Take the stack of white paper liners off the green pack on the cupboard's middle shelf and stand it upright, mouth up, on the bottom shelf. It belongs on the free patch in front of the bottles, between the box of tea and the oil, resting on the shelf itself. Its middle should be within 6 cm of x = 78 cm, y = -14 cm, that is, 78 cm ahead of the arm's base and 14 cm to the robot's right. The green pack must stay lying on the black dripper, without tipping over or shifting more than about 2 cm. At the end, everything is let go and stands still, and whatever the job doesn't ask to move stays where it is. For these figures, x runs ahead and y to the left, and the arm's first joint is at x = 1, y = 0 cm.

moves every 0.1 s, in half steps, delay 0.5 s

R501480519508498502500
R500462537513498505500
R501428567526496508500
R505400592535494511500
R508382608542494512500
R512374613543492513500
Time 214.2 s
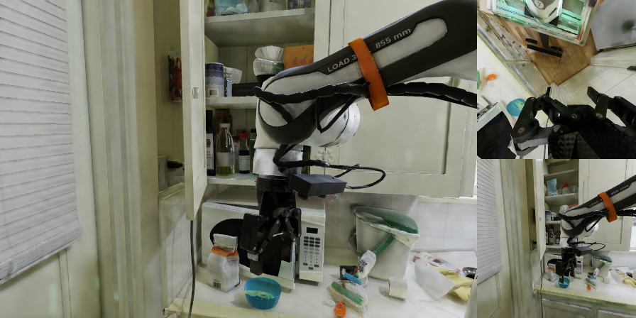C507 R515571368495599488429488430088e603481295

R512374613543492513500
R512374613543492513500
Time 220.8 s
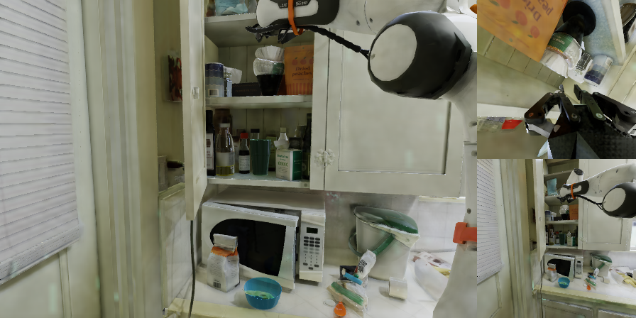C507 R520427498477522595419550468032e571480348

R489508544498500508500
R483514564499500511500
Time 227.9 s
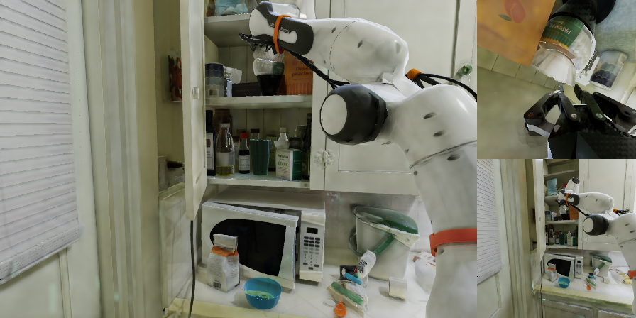C507 R517430516473523594418545465033e563499375

R492514507
R493508505
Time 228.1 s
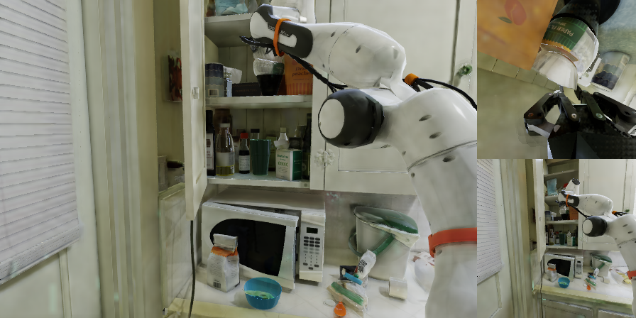C507 R517431517473522594418545465033e562500377

R493504501
R493500501
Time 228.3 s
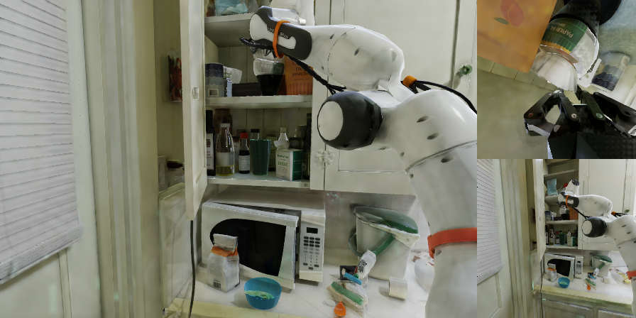C507 R517432518473523594418545465033e562501378

R493500501e495504502
R494500499e496504503
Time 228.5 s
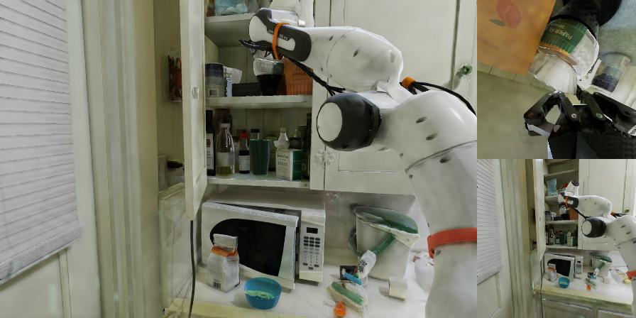C507 R517433518473523593418545465033e562502378

Re496504503
Re495504502
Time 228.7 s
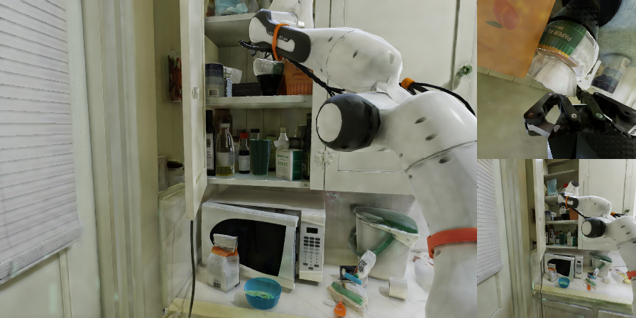C507 R516434519473523593418545465033e562502378

Re492506502
R504498497e488508505
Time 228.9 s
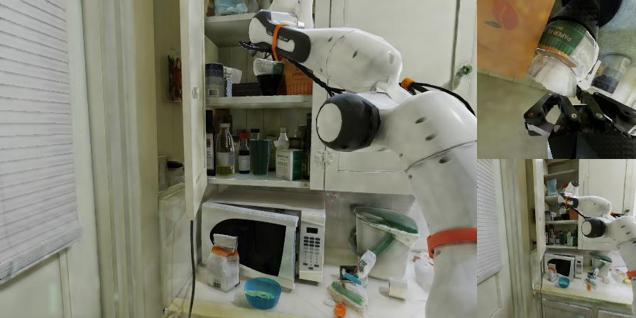C507 R516434519472523593418545465033e562502378

R513502505497504505500e485512506
R523508513496506507500e484514507
